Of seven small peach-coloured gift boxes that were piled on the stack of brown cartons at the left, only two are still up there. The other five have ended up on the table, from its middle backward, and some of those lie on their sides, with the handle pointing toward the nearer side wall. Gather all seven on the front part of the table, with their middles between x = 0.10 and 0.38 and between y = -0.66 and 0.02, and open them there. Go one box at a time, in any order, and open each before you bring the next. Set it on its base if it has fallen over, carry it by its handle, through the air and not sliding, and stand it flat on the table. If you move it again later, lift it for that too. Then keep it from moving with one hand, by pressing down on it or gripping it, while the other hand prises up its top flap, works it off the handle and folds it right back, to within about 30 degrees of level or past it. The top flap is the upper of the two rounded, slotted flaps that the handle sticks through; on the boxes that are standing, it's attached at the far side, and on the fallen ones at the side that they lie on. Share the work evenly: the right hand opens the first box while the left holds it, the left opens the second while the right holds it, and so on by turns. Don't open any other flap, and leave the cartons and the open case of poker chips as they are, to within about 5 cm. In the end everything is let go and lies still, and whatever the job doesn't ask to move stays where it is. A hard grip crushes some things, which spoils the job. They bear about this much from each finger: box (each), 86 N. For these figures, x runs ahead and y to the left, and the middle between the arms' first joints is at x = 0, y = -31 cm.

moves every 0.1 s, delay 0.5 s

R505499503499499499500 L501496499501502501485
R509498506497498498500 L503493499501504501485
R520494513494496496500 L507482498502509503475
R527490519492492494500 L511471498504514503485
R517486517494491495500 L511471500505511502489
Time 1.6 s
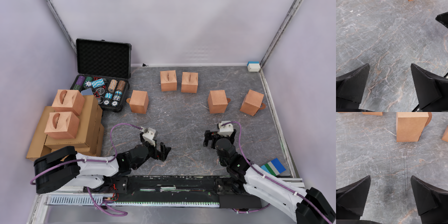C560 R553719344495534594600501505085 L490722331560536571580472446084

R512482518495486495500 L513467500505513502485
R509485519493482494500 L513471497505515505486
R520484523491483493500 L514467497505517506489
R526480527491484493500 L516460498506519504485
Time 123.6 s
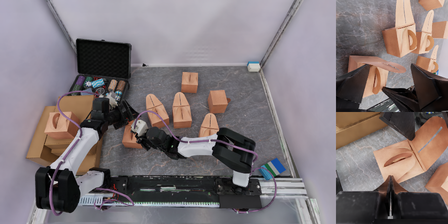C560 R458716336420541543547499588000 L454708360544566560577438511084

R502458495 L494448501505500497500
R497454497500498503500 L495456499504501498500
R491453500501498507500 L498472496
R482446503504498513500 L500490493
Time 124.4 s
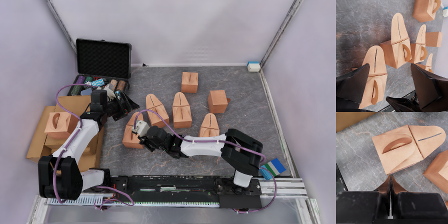C560 R467720332429559539546497588000 L453700369544561566576436508084

R462424511509498527500 L500492501
R461424512509498527500 L500494501
R461424511509498527500 L500496500
R463428511508498526500 L500498500
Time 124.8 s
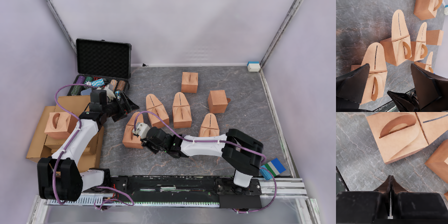C560 R469721331433564538546496589000 L453702367545563563576436510084

R469438508507498523500
R477456506505498517500
R483474505504499512500
R487484504503500509500
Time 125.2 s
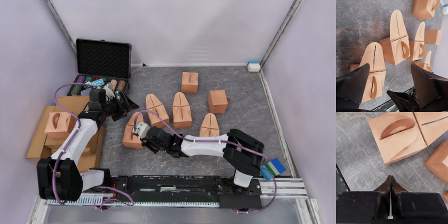C560 R468719331432562538546496589000 L453700367545562564576435510084

R488487505503500508500
R488487505503500508500
R488487505503500508500
R488487505503500508500
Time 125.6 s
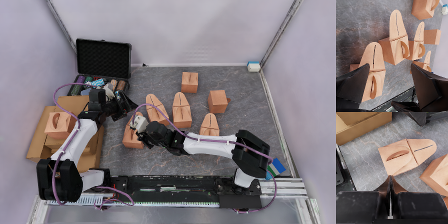C560 R462705332423550540545499589000 L453700367546562564576435509084

R489487504503500508500
R490489504502500507500
R492493503502500505500
R495496502501500503500
R497500501
R499503501
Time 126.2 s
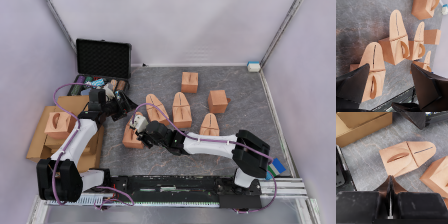C560 R462704333422548540545499589000 L453700367546562564576435509084

R500505500
R500505500
R501504500
R501502500
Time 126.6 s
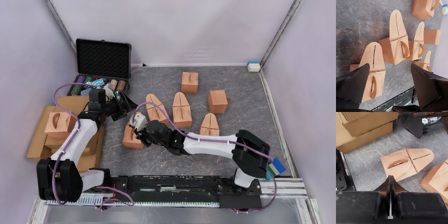C560 R460700334419543541545500589000 L453700367546562564576435509084

hold
hold
R505501502498502500500
R508501503497503500500
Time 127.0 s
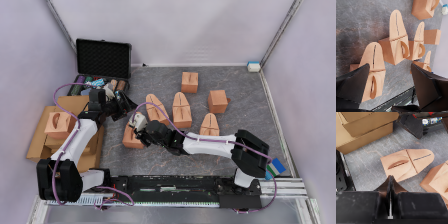C560 R459701334419543541545500589000 L453700367546562564576435509084

R517502508493507501500
R526502511490511502500
R537502515486515503500
R546502516483518503500
R550503517481519504500
R551505516480520504500
R551510514479520503500
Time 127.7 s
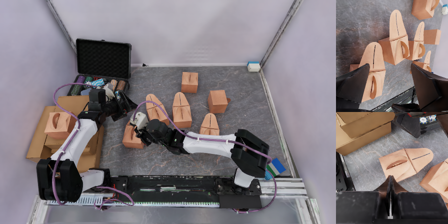C560 R461701336421543543549504587000 L453700367546562564576435509084

R550512512478520503500
R549512511477519503500
R550513510477519503500
R550513510477519503500
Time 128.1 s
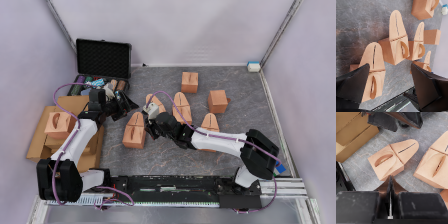C560 R471699343426545550562518576000 L453700367546562564576435509084

R550514508477519502500
R549515507476519502500
R548514507476518503500
R547511507476518503500
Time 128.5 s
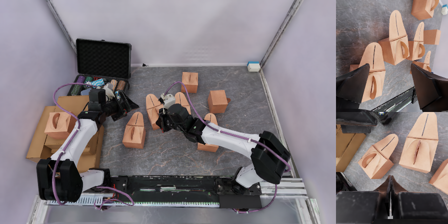C560 R486698352435551557576536554000 L453700367546562564576435509084

R545506508478518504500
R543501508479518505500
R542499509479518506500
R542501508479518506500
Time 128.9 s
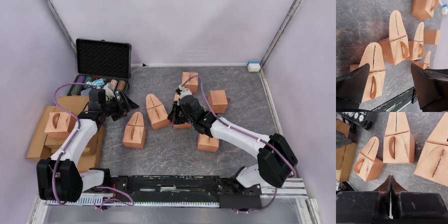C560 R498700357444558559582547532000 L453700367546562564576435509084

R542503508478518505500
R540507507477518505500
R540510507476517504500
R540511506475518505500
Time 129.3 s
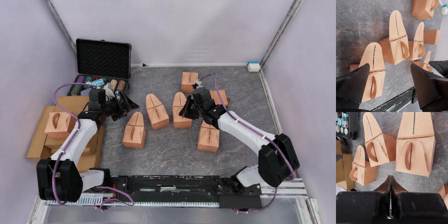C560 R514701364454568557583555501000 L453700367546562564576435509084

R540510505475518505500
R539509504475518505500
R539509504475517505500
R539509503475517506500
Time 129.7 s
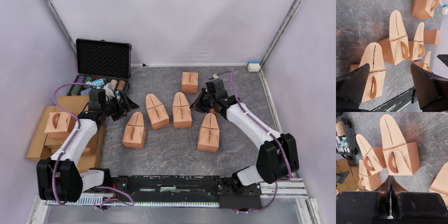C560 R526699371460573555578559478000 L453700367545562564576435509084

R539509502475518506500
R538508501474518506500
R536507501474518506500
R536507501474518507500
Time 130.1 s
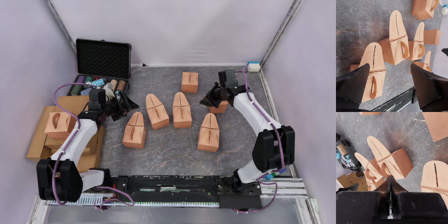C560 R541700379467582547566556449000 L453700367545562564576435509084

R536508499473518507500
R536508497473518507500
R535506497472518507500
R532509495472519508520
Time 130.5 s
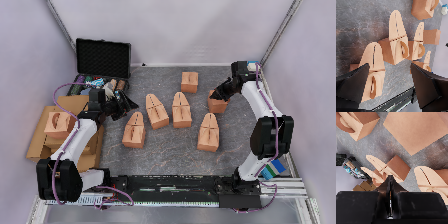C560 R553700385471587540552550430000 L453700367545562564576435509084

R531511494471519508520
R525518490472518509538
R518521487473516508522
R510521483475514508515
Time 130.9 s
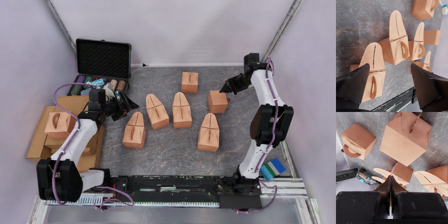C560 R566700392472591530534539414000 L453700367545562564576435509084

R504518482479511507500
R501514483482509506500
R500512484485508505500
R501511486487506504500
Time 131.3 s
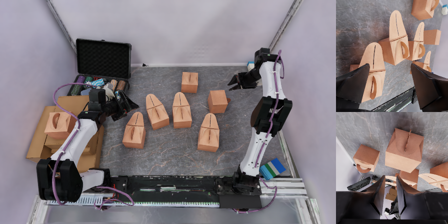C560 R579704399472594519512523403038 L453700367545562564576435509084

R500511486487506504500
R499509486489504504500
R499509486489504504500
R499509486489504504500
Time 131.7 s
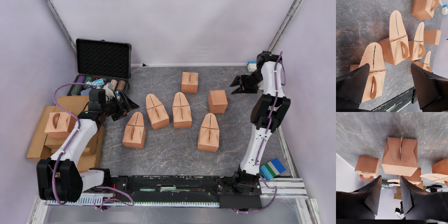C560 R582708398470595511502512401039 L453700367545562564576435509084

R499509486488504504500
R497508486489503504500
R496505485490501503500
R495503484491500503500
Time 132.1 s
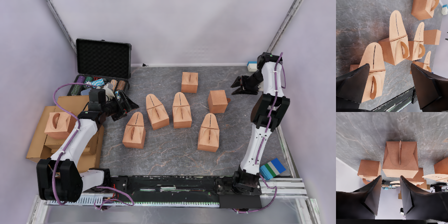C560 R583710399469595509497508400039 L453700367545562564576435509084

R495502484492500503500
R495503484492500503500
R495503485492500503500
R496503487493500503500
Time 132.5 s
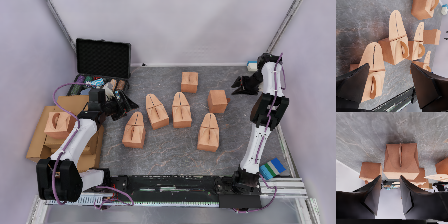C560 R584712399468595507494505400039 L453700367545562564576435509084

R497504490495500502500
R498504494497500501500
R500503497
hold
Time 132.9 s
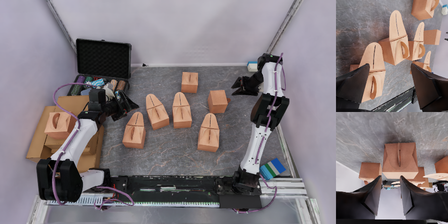C560 R584712398468594505494503400039 L453700367545562564576435509084

R501498502
R501498502
R501498502
R500498502
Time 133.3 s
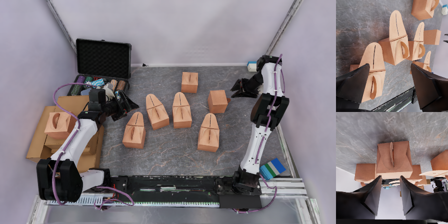C560 R583713395465594500494497400039 L453700367545562564576435509084

R500498502
R501498502
R500498502
R500498502
R500498502
R500503502501497500500
R500507502501494499500
R499519501501491500493
R498531500501488500493
R497541499499490500490
R496547498499492500495
R496544499499495499494
R495538501500496499500
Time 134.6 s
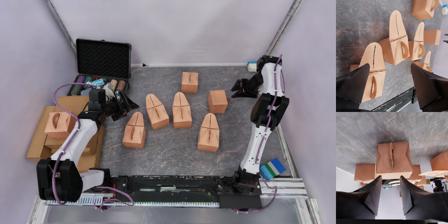C560 R583713396466594500495498400038 L453700367545562564576435509084

R496526504502496499500
R496519504502496499500
R496516501501496499491
R496514498499497499491
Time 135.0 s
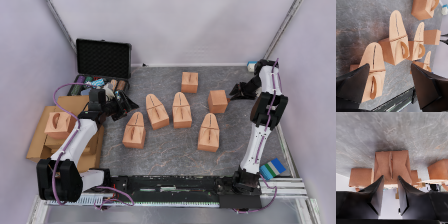C560 R582724394464593496501496400028 L453700367545562564576435509084

R495513497499497499475
R495511497499497499481
R495510497498497499489
R496509498499497499500
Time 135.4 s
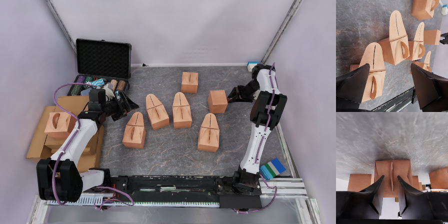C560 R582728395465594499501499400025 L453700367545562564576435509084

R496502498499497499500
R496496498499497499500
R496484498499497499496
R496471498499497499496
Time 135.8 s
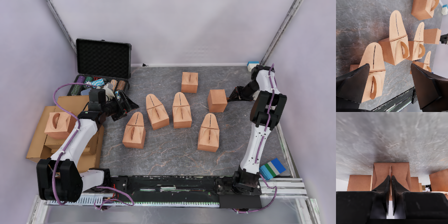C560 R582729395465594499502499400004 L453700367545562564576435509084

R496469497498497500496
R495474494497497500496
R494488490495498501496
R493499489494498501496
R494503491495497501496
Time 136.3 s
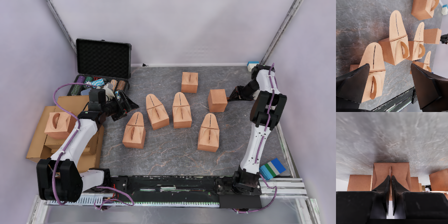C560 R583726396466594500502501400004 L453700367545562564576435509084

R494503493496498500496
R495503494496498500496
R495504495497497500496
R495503496497498500496
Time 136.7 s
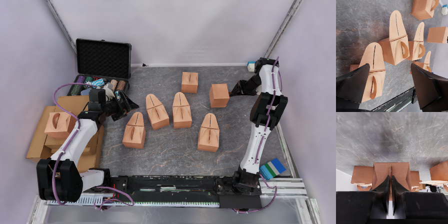C560 R583718397466594501502502400004 L453700367545562564576435509084

R497503497
hold
hold
R502499501
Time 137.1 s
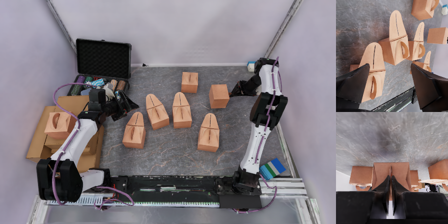C560 R582718396466594499502500400004 L453700367545562564576435509084

hold
hold
hold
hold
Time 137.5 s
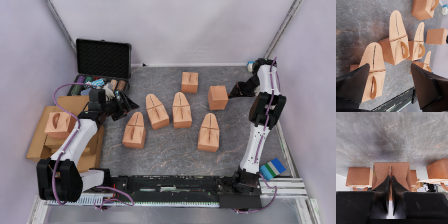C560 R581720395466594496504497400004 L453700367545562564576435509084

hold
R500496499501499499496
R498491498502498498496
R495478496506495495496
R492465495509492492496
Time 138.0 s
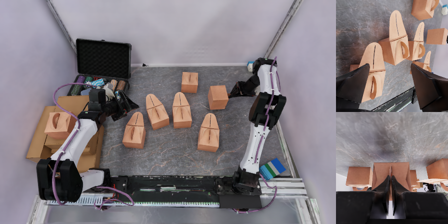C560 R581719395466594497504498400004 L453700367545562564576435509084

R488451493512489490496
R486439493515488488496
R488441492514489489496
R489443492515489488496
R490445491515489487496
R491451491514490488496
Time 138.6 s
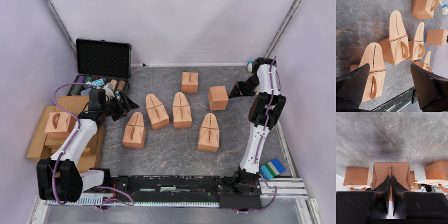C560 R581717394470595497508500400004 L453700367545562564576435509084

R485451488515489487496
R482451485517488486496
R484460486515490488496
R479467482516489488496
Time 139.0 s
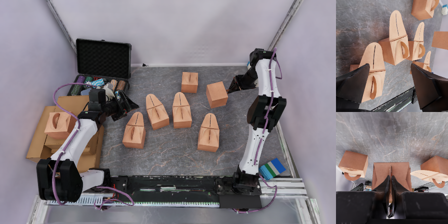C560 R576704393478598505520510403004 L453700367545562564576435509084

R477474482516490488496
R479482485515491488496
R474479487518490488496
R474478489520491488496
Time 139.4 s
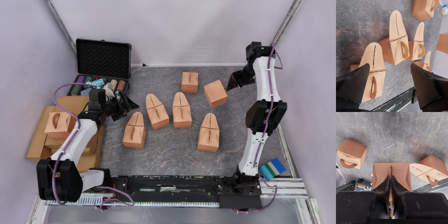C560 R569690387489598514535517408004 L453700367545562564576435509084

R477481488519492488496
R474479488520492488496
R474479488520492488496
R476481490519494489496
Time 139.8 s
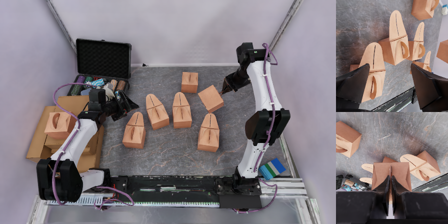C560 R561685379496598521547520414004 L453700367545562564576435509084

R474482489519494489496
R474482490520495489496
R476484491519496490496
R473485492520496491496
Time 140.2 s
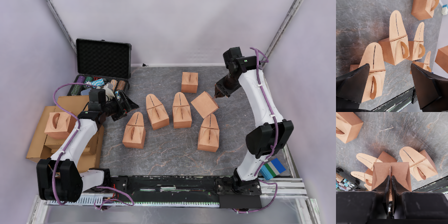C560 R551682371503595532561524424004 L453700367545562564576435509084

R472488493521496491496
R474490496520497492496
R471493496521496492496
R470495498522497492496
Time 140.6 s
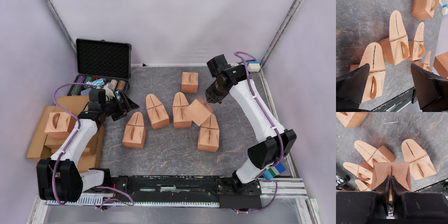C560 R542679365507591541572524435004 L453700367545562564576435509084

R473496499521497493496
R474499495522496493496
R478503492523496493496
R485502494522498495496
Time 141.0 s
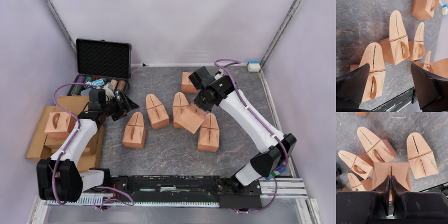C560 R532679358510585551582522447004 L453700367545562564576435509084

R488502489522496496496
R493502488523497497496
R497503488522497497496
R496505483522495497496
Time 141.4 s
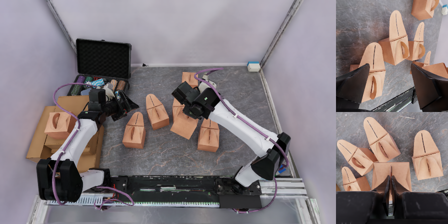C560 R521683352513577563591516461004 L453700367545562564576435509084

R496507483523495497496
R498507483522496498496
R497508481522495498496
R497508481522496499496
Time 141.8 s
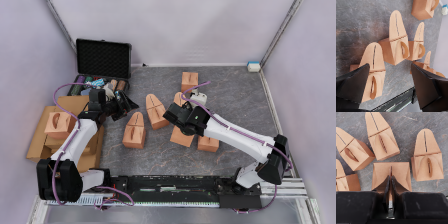C560 R518690343513568572596510474004 L453700367545562564576435509084

R498507482521496499496
R498510481521496499496
R499515482521496498496
R501513490517498499496
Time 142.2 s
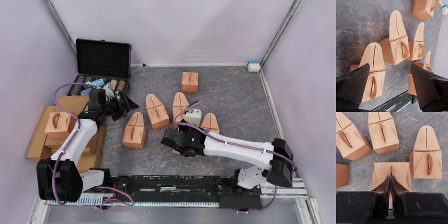C560 R517697334509558581599503487004 L453700367545562564576435509084

R503513495515499500496
R504510500514501502496
R503509503513501503496 L503500496501502500490
R501511504511500503496 L506501493502503501490
